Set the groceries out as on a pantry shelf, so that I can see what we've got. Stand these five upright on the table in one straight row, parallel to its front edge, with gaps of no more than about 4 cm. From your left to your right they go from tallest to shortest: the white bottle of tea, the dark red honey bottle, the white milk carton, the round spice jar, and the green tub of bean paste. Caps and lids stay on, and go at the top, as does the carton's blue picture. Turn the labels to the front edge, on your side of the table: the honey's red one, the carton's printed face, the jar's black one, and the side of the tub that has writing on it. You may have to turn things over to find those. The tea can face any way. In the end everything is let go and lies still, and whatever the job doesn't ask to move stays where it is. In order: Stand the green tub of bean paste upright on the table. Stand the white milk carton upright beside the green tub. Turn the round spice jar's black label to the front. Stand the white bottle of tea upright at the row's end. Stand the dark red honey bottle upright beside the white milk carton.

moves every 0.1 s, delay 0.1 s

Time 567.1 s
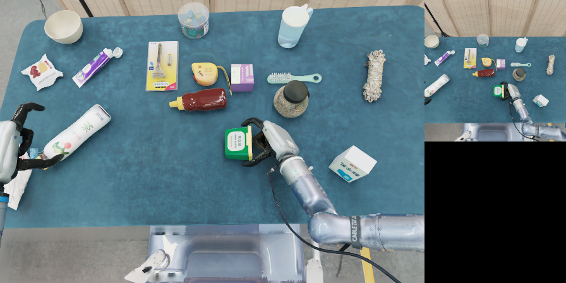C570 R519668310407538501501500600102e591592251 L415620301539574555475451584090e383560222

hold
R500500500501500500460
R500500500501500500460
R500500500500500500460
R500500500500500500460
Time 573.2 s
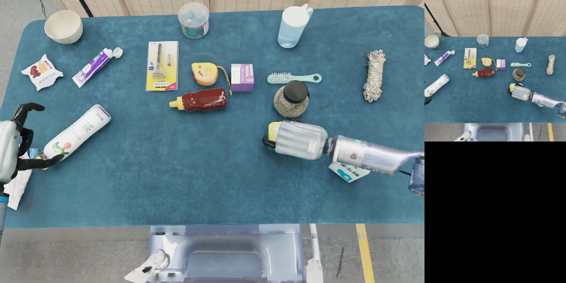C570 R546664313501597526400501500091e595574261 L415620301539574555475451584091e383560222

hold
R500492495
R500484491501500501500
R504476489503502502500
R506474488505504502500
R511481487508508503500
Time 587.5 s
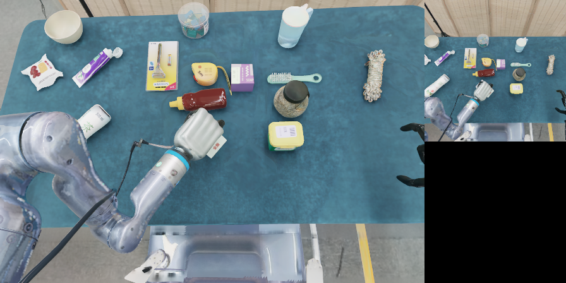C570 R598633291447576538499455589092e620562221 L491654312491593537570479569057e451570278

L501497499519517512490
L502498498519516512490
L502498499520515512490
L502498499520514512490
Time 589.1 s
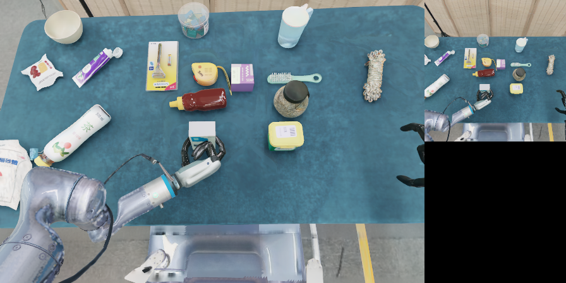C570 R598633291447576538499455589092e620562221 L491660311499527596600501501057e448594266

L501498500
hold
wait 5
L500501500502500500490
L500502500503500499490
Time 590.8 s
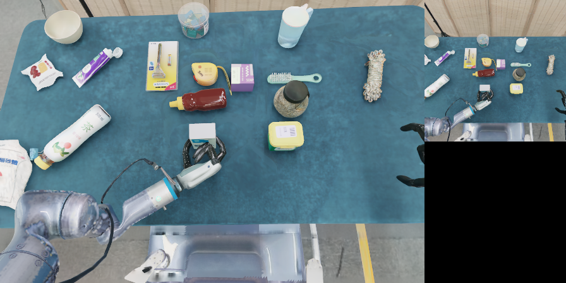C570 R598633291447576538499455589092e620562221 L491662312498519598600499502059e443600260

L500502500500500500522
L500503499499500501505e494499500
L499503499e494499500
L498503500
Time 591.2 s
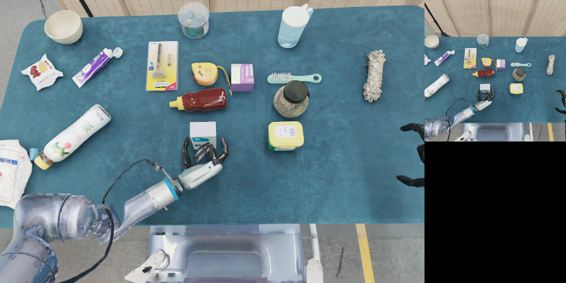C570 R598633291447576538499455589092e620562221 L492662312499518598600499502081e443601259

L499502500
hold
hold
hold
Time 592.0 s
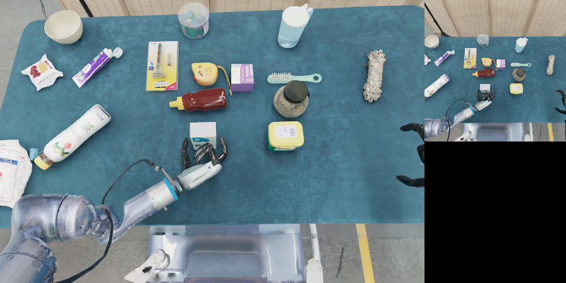C570 R597633292447576537498455589092e620561223 L491662311498518598600499502081e442601259

R475503536492484499500 L493492473494496492500
R470505545490480498500 L488491475492494489500
R466508553489476497500 L482489478489492485500e476501493
R466512555488475497500 L478487481487490482500e471501491
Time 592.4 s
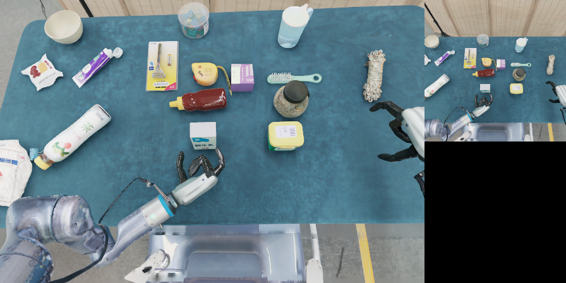C570 R587634306440579515478466591092e617554236 L488659301495527596599488509081e439601258

R465512556489475495500 L474485488487489479500
R464511555490476493500 L474486491488489478500
R461506553491478490500 L472486496489489479505
R461502551492480486500 L472486498489489479505e472498488
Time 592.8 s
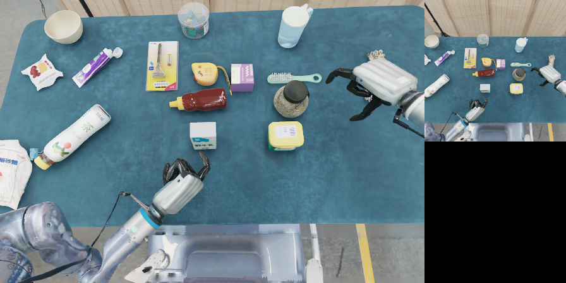C570 R572638329444581482448482583092e605551257 L478654296492547588589463527082e429602254

R465503540495485487500 L471485503489488479506e469495487
R471506530497488488500 L470486507489488478505
R481513514497493492500 L469485511490488478506
R487514508499495495500 L468484513491487479505
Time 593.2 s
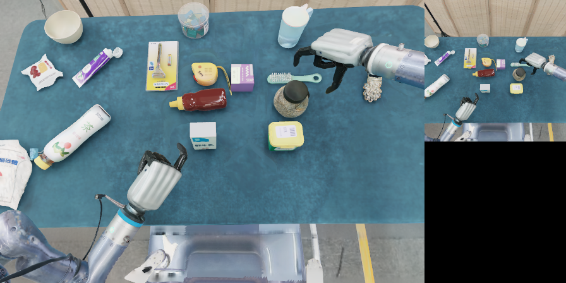C570 R559639344461586467431497572092e589553270 L467649297497563578568444548086e419600250

R495511501 L466484515491487479506e472486490
R498504500 L465483516491487479505e469483489
L462481516491487479505
L462480514491488478500
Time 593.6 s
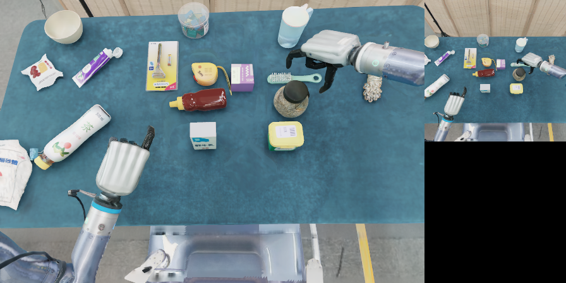C570 R557642344464586464429500571092e586556271 L454642303505573569539435566090e408594247

L457478509491488478500
L454475505491489478500e466467484
L451472499492490478500e464461478
L449471494492490478500
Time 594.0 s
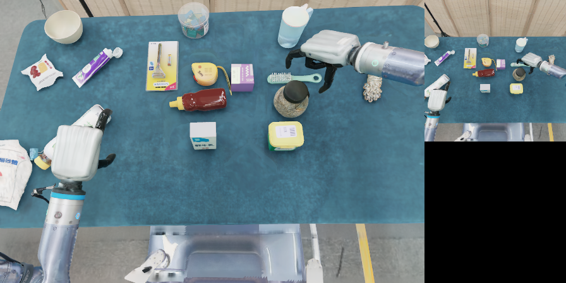C570 R557642345465586464429500570092e586556271 L437633305521577560506437578091e397582244

L453473491493491480500
L456475490494492483500
L467482491495495488500
L476488493496496492500
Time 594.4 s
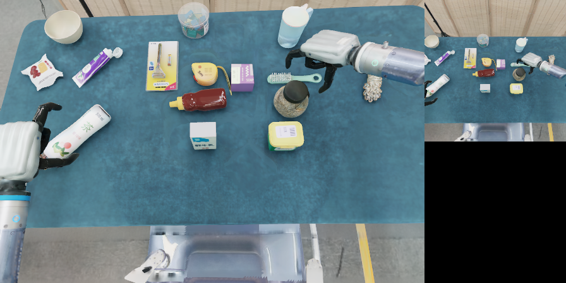C570 R557642345465587464429500570092e586556271 L420622302536574557480447582091e388567237

L489495496498498496500
L495499498
L500500499
hold
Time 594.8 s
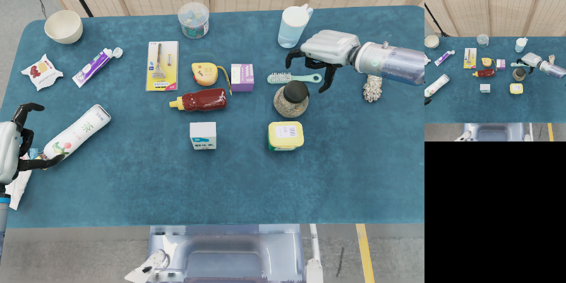C570 R557642345465587464429500570093e586556271 L415620301539573556475450583091e386561235

hold
R499509498
R497519495501501500500
R495525493
R494524493
R495518496
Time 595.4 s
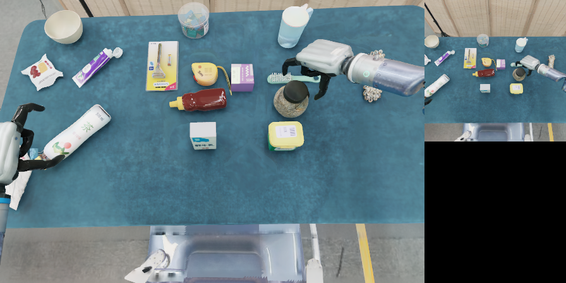C570 R555649343465587465429500570093e586560271 L415620301539573556475450583091e386561235

R497514496
R499507498500500500460
R500504499500500500460
R500502500500500500460
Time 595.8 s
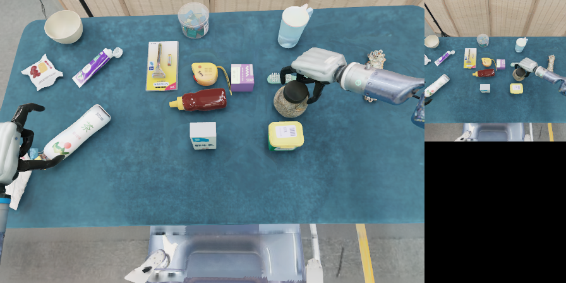C570 R554653342465587466429499570068e585564271 L415620301539573556475450583091e386561235

R500502500499501500478
R500502499499501500478
R500502499500500500478
hold
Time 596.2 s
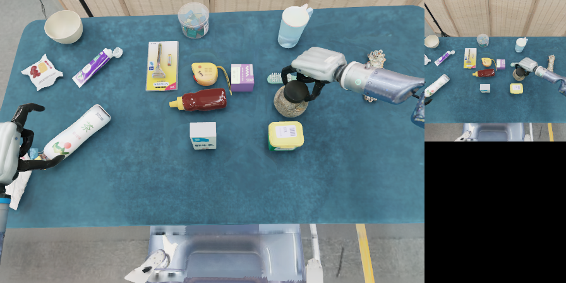C570 R554653342465587466429499571061e585564271 L415620301539573556475450583091e386561235

hold
hold
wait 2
R499494499499501500490
R499486499499502500490
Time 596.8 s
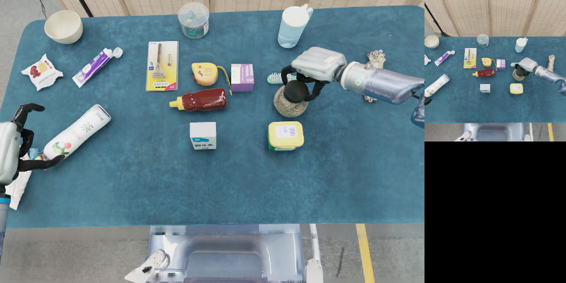C570 R554653342465587466429499571061e585563271 L415620301539573556475450583091e386561235

R495479502500506501490
R490474508502511502490
R485476508501514502490
R483480506500515503490
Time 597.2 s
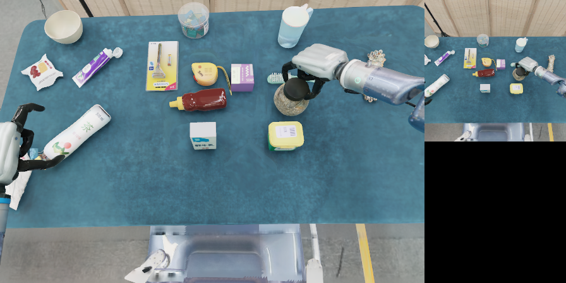C570 R552648341463587469437500577061e587553271 L415620301539573556475450583091e386561235

R484483505500514503490
R486485504500513503490
R487487504500513503490
R485485504501512503490
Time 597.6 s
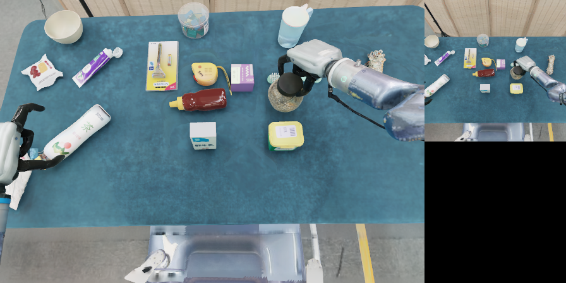C570 R547643342458587476451500587061e588546270 L415620301539573556475450583091e386561235

R483483504501513502490
R484482504501514501490
R480480503501515501490
R480478501501516500490
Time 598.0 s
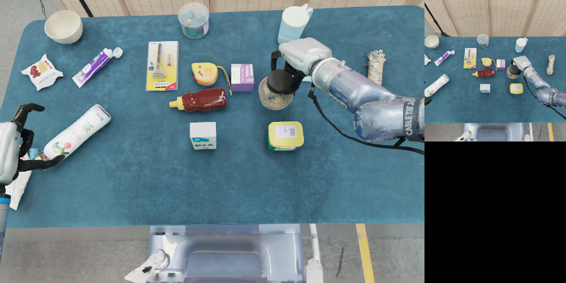C570 R540639341453587483466500594061e577539273 L415620301539573556475450583091e386561235

R479478497501517500490
R478480495501517500490
R479484490501518500490
R479487485501519500490
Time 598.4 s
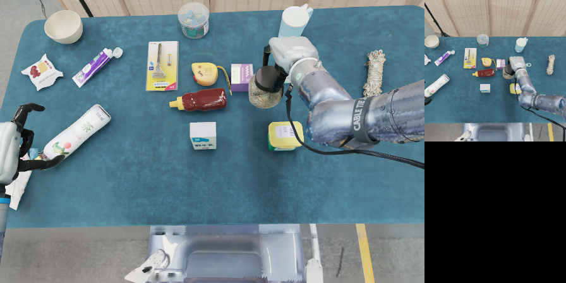C570 R531632339451587494489501599061e559531274 L415620301539573556475450583091e386561235

R481492479501521500490
R481497475501523500490
R483505469501525500490
R484511466501526500490
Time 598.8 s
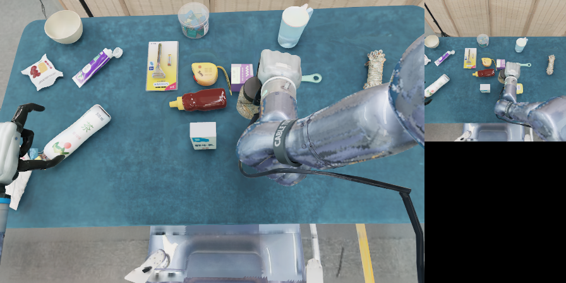C570 R524631329451587509520501598061e540532272 L415620301539573556475450583091e386561235

R488519466501524499490
R490524470501522500490
R494531477501517500490
R496534483501512500490
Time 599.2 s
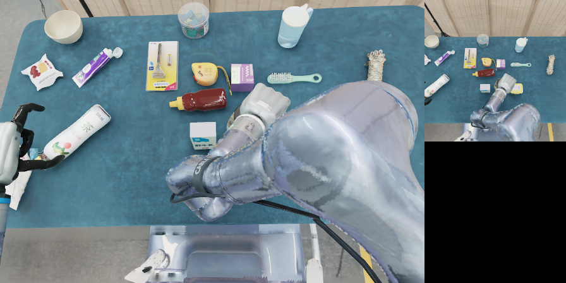C570 R519640316457587524549501587061e525544268 L415620301539573556475450583091e386561235

R499528490501507499490
R500520496501503499490
R501508501
R502501502
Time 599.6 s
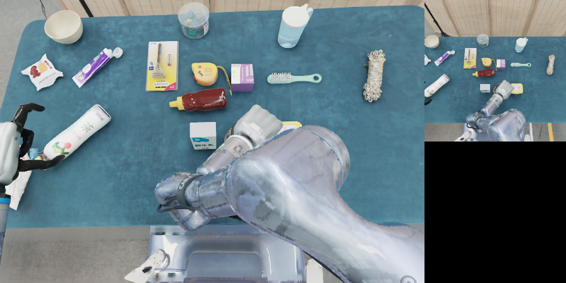C570 R518651312459587527556500583061e520555266 L415620301539573556475450583091e386561235

R501497503
R501497503
R501497503
R501497503
R501497502
R500498502
hold
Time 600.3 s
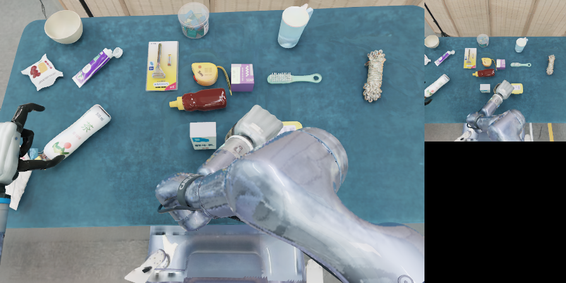C570 R518651312460587528557500582061e519556266 L415620301539573556475450583091e386561235

hold
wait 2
R501501500500500501490
R501502499501500502490
R501504499502500503490
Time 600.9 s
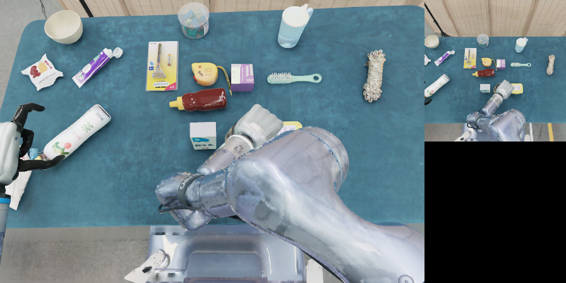C570 R518651312459586529557499582061e520556266 L415620301539573556475450583092e386561235

R501505499502500503490
R501506499
R500507499
R499506500500500501530
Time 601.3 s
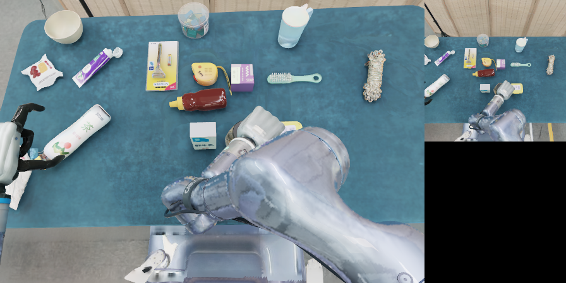C570 R519652312457585531557499582061e520557266 L415620301539573556475450583092e386561235

R500504500500500501530
R500502499499500501518
R500502498499500500505
R499502499
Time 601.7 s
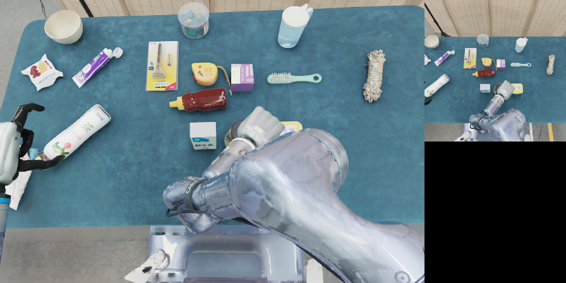C570 R519653313456584531557499582078e520558266 L415620301539573556475450583092e386561235

R499502498
R500502498
R499501499
R499501499
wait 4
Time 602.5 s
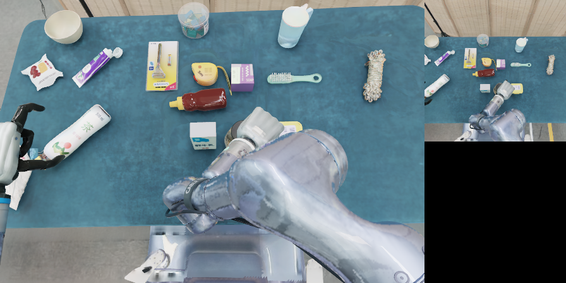C570 R519654312456584531557499582078e521557266 L415620301539573556475450583092e386561235

R500498500497498503508
R500495500493496507508
R501492503492490509505
R500492503491484509500
R502494501493479506500
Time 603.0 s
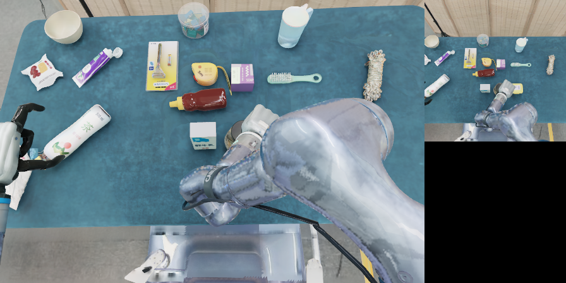C570 R518652312446582517547513587083e529550271 L415620301539573556475450583092e386561235

R502494502496476505500
R502498501498474503500
R502499502501474502500
R502502501504474502500
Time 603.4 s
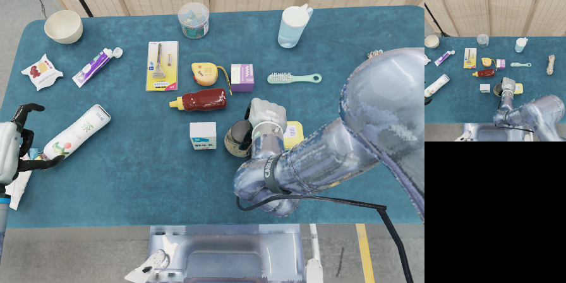C570 R518651312439579493514520597083e543543275 L415620301539573556475450583092e386561235

R502503501505474502500
R503503500506475503500
R503502501507477503500
R503504500506478503500
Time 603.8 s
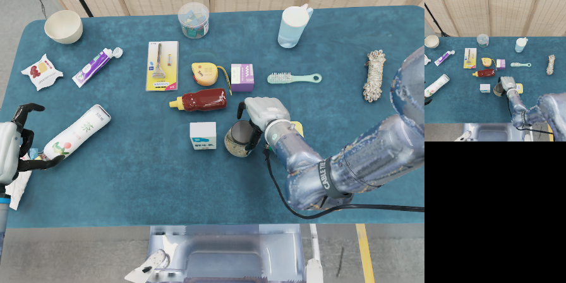C570 R518652312441578477478512597083e556545278 L415620301539573556475450583092e386561235

R502503501506478504500
R503503501505481504500
R503503500505484503500
R502502500504488502500
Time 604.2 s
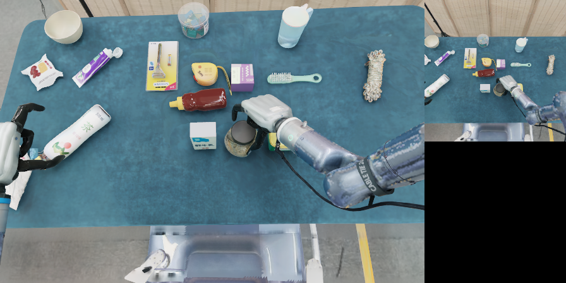C570 R518653312444576467451503587083e568550277 L415620301539573556475450583092e386561235

R503502500502491501500
R502501500501495500500
R503500501
R501500501
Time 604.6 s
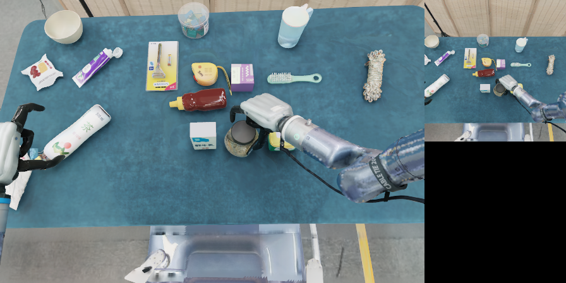C570 R518653312447576463442500582083e572552276 L415620301539573556475450583092e386561235

hold
hold
hold
hold
R501500500500500500460
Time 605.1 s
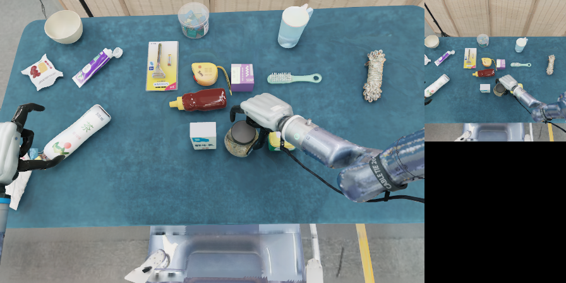C570 R518653312447576463442500582083e572552276 L415620301539573556475450583092e386561235

R501500500500500500460
R501500500500500500470
R500500500500500500477
R500500500500500500477
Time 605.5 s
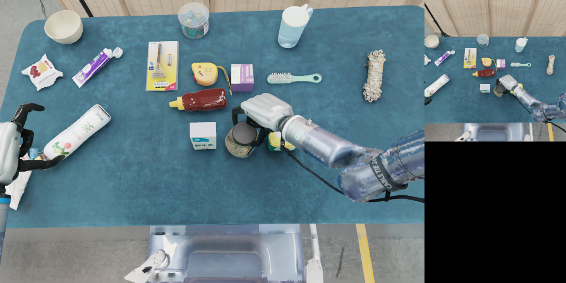C570 R518653312447576463442500582061e573552276 L415620301539573556475450583092e386561235

R500500500500500500477
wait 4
R500497500500502500490
R500494500500505500490
R499493501500511501490
R496492503501515501490
